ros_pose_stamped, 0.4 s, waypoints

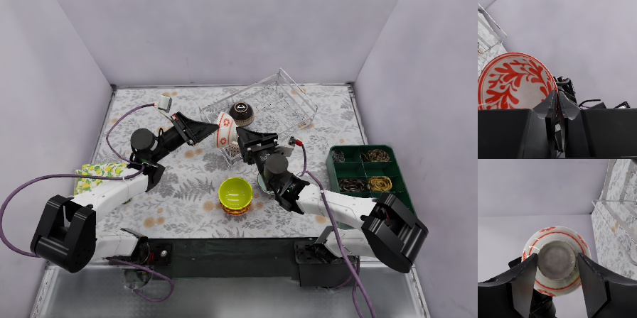R 310 -34 252, 95 30 -1, -1 -1 -100, 49. L 306 46 304, 54 -82 20, -49 -12 86, 3. Camera -127 -29 888, 48 1 -88, -1 -100 -1
right_pose: {position: {x: 0.3103, y: -0.0339, z: 0.2518}, orientation: {x: -0.575, y: 0.421, z: -0.416, w: 0.565}}
right_gripper: {position: 0.0490}
left_pose: {position: {x: 0.3059, y: 0.0462, z: 0.3042}, orientation: {x: 0.632, y: 0.031, z: 0.398, w: 0.664}}
left_gripper: {position: 0.0030}

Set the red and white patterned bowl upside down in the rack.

right_pose: {position: {x: 0.3101, y: -0.0341, z: 0.2531}, orientation: {x: -0.569, y: 0.420, z: -0.419, w: 0.569}}
right_gripper: {position: 0.0075}
left_pose: {position: {x: 0.3062, y: 0.0460, z: 0.3046}, orientation: {x: 0.633, y: 0.028, z: 0.397, w: 0.665}}
left_gripper: {position: 0.0340}
